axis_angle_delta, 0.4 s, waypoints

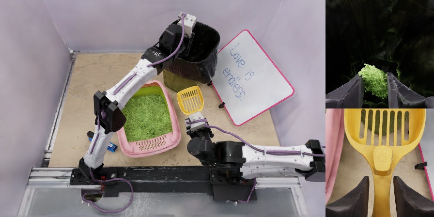R 181 -139 208, 96 15 -22, 22 -91 35, 26. L 501 -97 316, 84 -44 -31, -47 -88 -2, 28. Camera -163 1 946, 48 0 -88, 0 -100 0

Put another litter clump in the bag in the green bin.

right position: 0.0 0.0 0.0; gripper: 0.8
left position: 0.5 0.0 2.0; rotation: -0.53 -0.85 -0.01 3.7; gripper: 4.3
